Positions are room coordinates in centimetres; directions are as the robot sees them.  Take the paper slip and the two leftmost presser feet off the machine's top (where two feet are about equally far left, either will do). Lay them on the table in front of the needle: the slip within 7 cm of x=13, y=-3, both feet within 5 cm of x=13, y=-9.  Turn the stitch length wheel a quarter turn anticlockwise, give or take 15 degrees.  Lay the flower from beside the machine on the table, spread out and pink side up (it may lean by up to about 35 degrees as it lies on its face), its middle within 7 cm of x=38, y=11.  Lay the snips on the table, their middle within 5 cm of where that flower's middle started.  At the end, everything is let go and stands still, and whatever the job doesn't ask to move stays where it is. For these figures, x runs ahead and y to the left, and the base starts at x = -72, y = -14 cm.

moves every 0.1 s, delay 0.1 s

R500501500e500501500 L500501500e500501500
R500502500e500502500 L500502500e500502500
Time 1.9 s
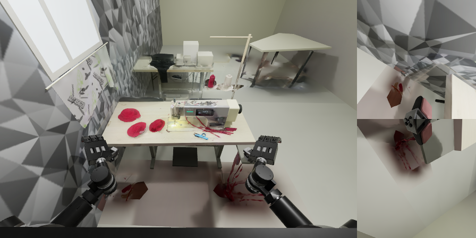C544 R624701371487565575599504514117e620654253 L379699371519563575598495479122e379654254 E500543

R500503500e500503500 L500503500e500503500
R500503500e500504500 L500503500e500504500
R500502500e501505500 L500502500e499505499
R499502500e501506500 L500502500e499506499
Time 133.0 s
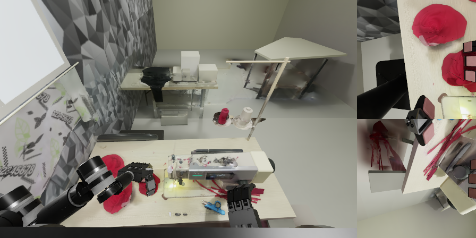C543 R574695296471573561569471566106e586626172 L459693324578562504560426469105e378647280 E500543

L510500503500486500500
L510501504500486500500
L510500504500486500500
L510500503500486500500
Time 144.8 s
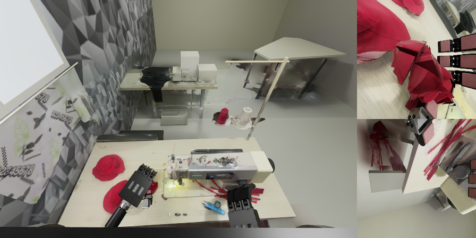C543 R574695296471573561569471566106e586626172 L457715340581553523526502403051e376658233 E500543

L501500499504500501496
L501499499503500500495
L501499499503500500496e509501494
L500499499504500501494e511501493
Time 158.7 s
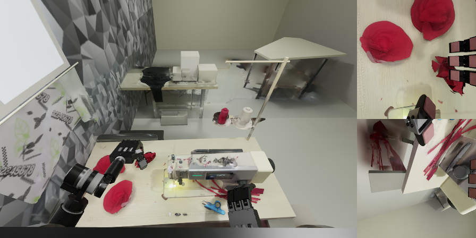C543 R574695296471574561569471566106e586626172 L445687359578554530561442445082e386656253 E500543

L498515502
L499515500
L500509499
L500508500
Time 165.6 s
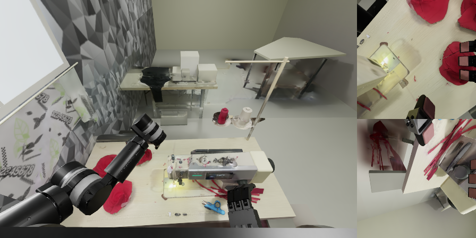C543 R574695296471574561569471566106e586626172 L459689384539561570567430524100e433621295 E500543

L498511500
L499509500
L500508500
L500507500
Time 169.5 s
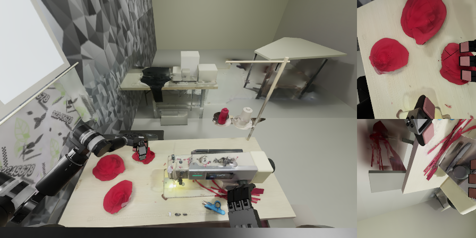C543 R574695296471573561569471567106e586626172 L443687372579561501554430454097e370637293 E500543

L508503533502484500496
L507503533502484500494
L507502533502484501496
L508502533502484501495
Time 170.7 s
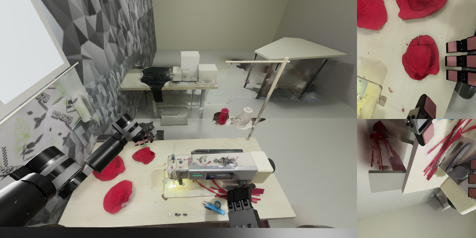C543 R574695296471573561569471566106e586626172 L449697406565559547572432485075e408623307 E500543

L499511502
hold
hold
hold
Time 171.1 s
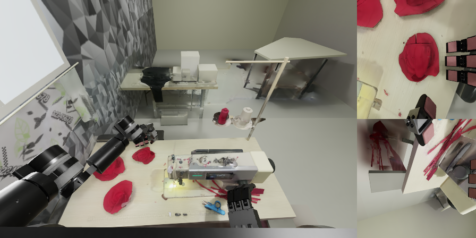C543 R574695296471573561569471566106e586626172 L449701407565559547572432485075e410622307 E500543

hold
L500504499500499500500
L499509499500498500500
L499511498499497500500
L499510498499497500500
L500507498
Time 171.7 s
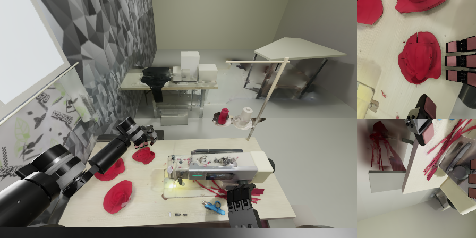C543 R574695296471573561569471566106e586626172 L448704406564559549572432488075e413622307 E500543

L500506498
L501505498
L501504498
L502503497
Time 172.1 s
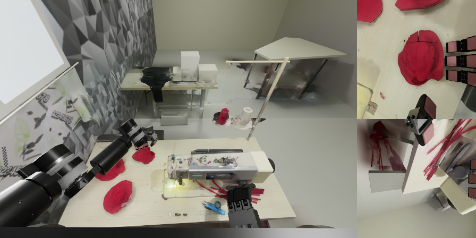C543 R574695296471573561569471566106e586626172 L448707406563559550573432489075e414622306 E500543

L503501495
L503500494
L502500494
L502501494
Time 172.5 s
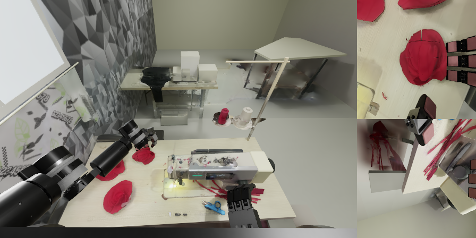C543 R574695296471573561569471566106e586626172 L449707404563559550573432489075e413623305 E500543

L502501495
L502497497
L501494498
L500493498
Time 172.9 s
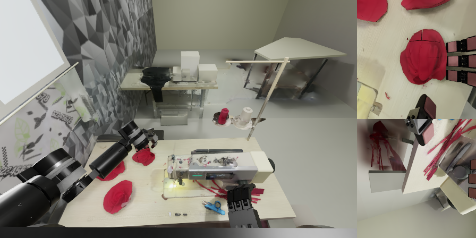C543 R574695296471573561569471566106e586626172 L450706402563560550573432489075e412625304 E500543

L500493498
L501492498
L502491498
L502490497
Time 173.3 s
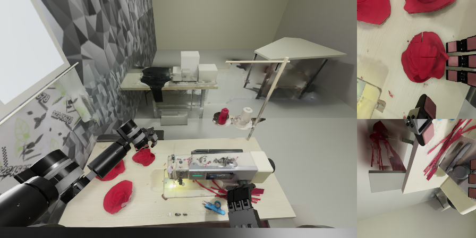C543 R574695296471573561569471566106e586626172 L450703401563560550573432489075e410626304 E500543

L502489497
L502488496
L502487495
L501493497
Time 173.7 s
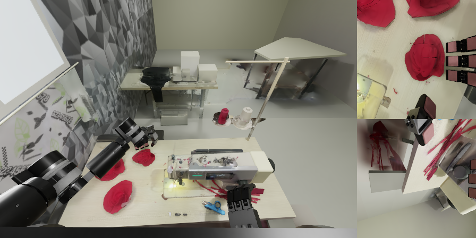C543 R574695296471573561569471566106e586626172 L451698399563560550573432489075e408627304 E500543

L502493497
L503490494
L502492496
L502492495
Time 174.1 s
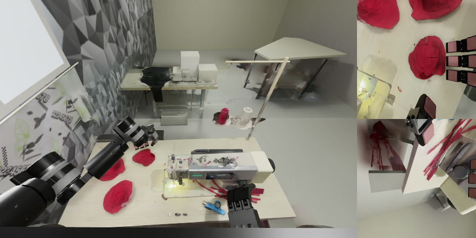C543 R574695296471573561569471566106e586626172 L452694397563559550573432489075e407628303 E500543

L503490493
L502492495
L502492495
L503491493
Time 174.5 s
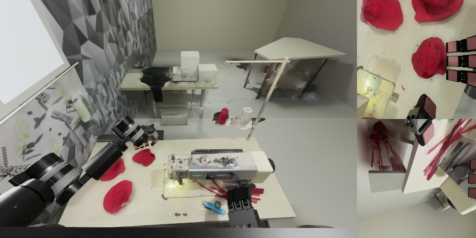C543 R574695296471573561569471566106e586626172 L453691395563559550573432489075e406628303 E500543

L503493495
L501497498
hold
hold
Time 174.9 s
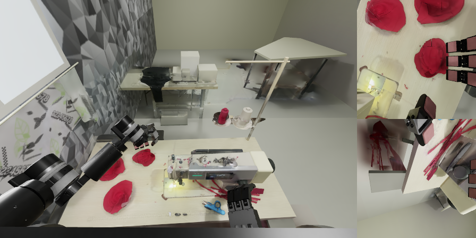C543 R574695296471573561569471566106e586626172 L453688393563559550573432489075e404629302 E500543

hold
L496499490499507500505
L492499481497514500505
L488499479497516500506
L488498479497517499506
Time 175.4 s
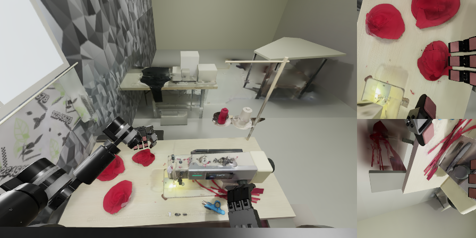C543 R574695296471573561569471566106e586626172 L451688388569561538571432480082e397632300 E500543

L489499478496517499508
L489499478496516500505
L489499479497516499507
L488499479497516499506
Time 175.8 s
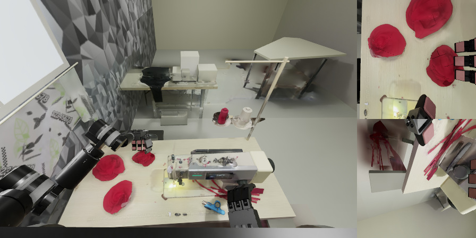C543 R574695296471573561569471566106e586626172 L447687378577562515563430466094e382636297 E500543

L488499479496516500508
L489499480496517500505
L493506488498511499500e472489505
L495513495499505499500e478489507
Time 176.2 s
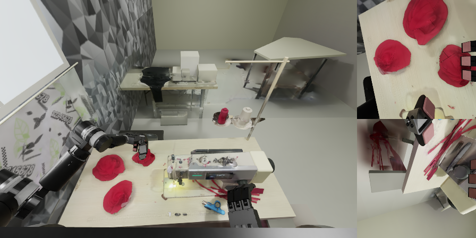C543 R574695296471574561569471567106e586626172 L443688370578562493553428456103e371635295 E500543

L495512498500503501500
L498509500
L500509500e495494505
L500509499e494493506
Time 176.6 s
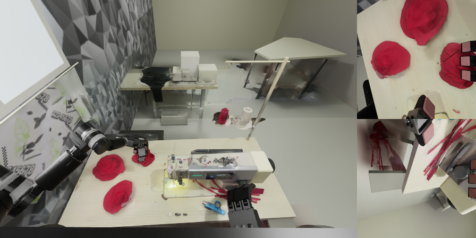C543 R574695296471574561569471567106e586626172 L442692369578561490551427454103e366633296 E500543

L504505493500497501500
L511502486500493500500
L515501483500492500500
L515501482500492500500
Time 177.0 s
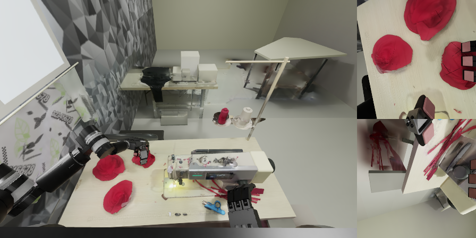C543 R574695296471574561569471566106e586626172 L445694366579562496555428458103e367634296 E500543

L515500482500493500500
L515501482499493500500
L515501483500492500500
L515500483500492500500
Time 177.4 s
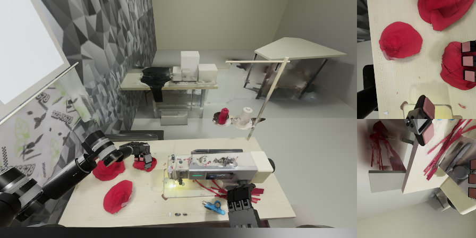C543 R574695296471574561569471566106e586626172 L451694358578562506560428465103e373637294 E500543

L516500482500493500500
L516500482500493500500
L515501482500492500500
L515501483500492500500
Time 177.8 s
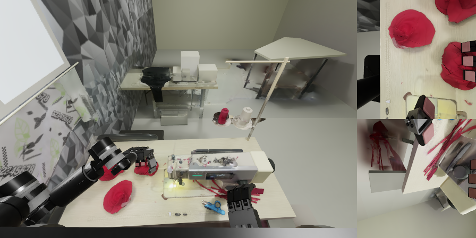C543 R574695296471574561569471566106e586626172 L457694351577562516563428473103e381641291 E500543

L515501482500493500500
L515500482500493500500
L509500489499496500500
L504500497e506503495
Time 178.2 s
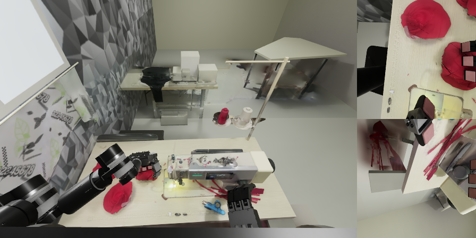C543 R574695296471574561569471566106e586626172 L463694344575562524566428480103e389643288 E500543

L500500500e502503496
hold
hold
hold
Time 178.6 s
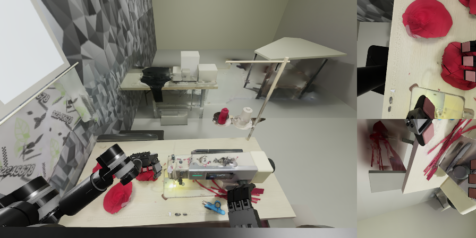C543 R574695296471573561569471566106e586626172 L463694344575562524566427480103e391644287 E500543

L504501493500494500500
L508501486500489500500
L510500483500488500500
L510500484500488500500
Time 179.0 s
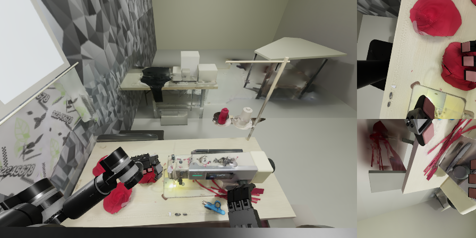C543 R574695296471573561569471566106e586626172 L465694341572562533568427488103e395645285 E500543

L510501484500488500500
L509501484500487500500
L509500483500488500500
L510500483500488500500
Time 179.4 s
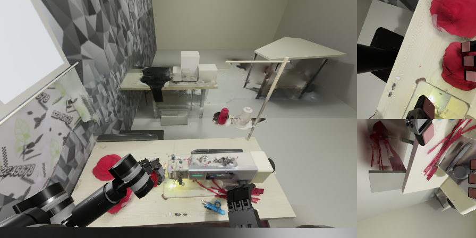C543 R574695296471574561569471566106e586626172 L468694334564561546569427501103e405646281 E500543

L510501484500488500500
L510501484499488500500
L509500484499487500500
L509500484500487500500
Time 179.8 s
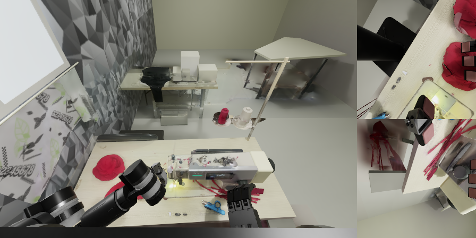C543 R574695296471574561569471566106e586626172 L472694328554561558567427515103e414646277 E500543

L505489488500497500500
L500477492499506500500
L495480497502508500500
L494486498504509501500
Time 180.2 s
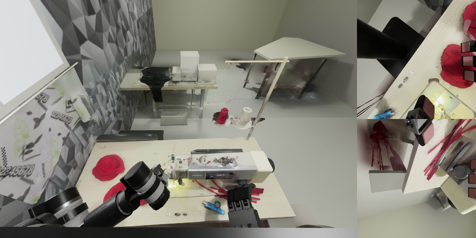C543 R574695296471574561569471566106e586626172 L473688323553562558567428516103e417645276 E500543

L491497498507511504500
L489506499510512505500
L487509498510513506505
L487509498510514506505e475515480
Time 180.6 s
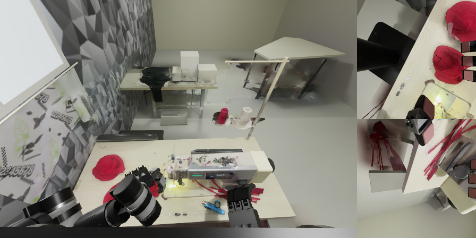C543 R574695296471574561569471566106e586626172 L469688322559558556572431495105e409648276 E500543

L487510499510514505500e474517473
L487511497510513505500
L486510497510513506500
L486510498510513506500e469510477
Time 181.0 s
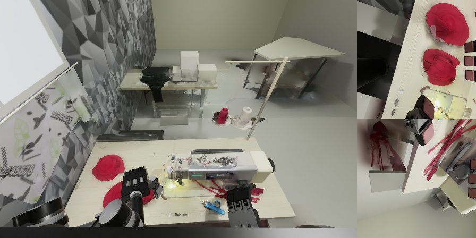C543 R574695296471574561569471566106e586626172 L464691322566555551574440469107e397653268 E500543

L487510498510513506500e468511470
L486511496509513506500
L486510498510514506505
L486510499510514505506e465505466
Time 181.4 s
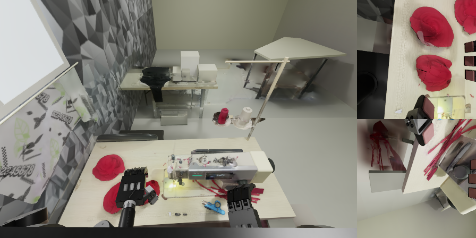C543 R574695296471574561569471566106e586626172 L459695321571553546570453446109e383656260 E500543

L486511497509513505500e467504460
L485511497509512506500
L486511497510513506500
L486511498510514506500e471496467
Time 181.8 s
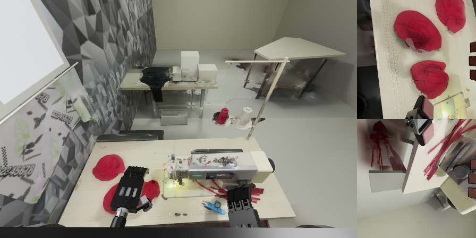C543 R574695296471574561569471566106e586626172 L454699321576552538559468426113e369656247 E500543

L485512497510513506500e474494468
L485511497510513506500
L491507498505507504500
L496503500e498499494
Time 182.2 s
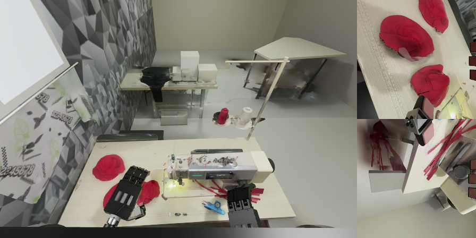C543 R574695296471574561569471567106e586626172 L449703320579553531546483413113e358654237 E500543

hold
hold
hold
hold
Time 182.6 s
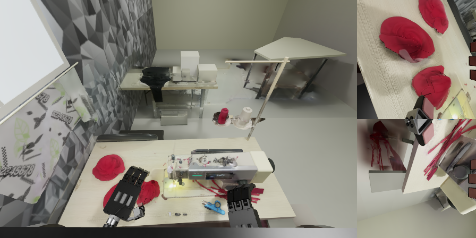C543 R574695296471574561569471566106e586626172 L448703320578554531546484413113e358654236 E500543

L505503500502500501500
L509508501503500502500
L511510501503500502500e519506485
L510509501503500501500e520505482
L507508500503500501500
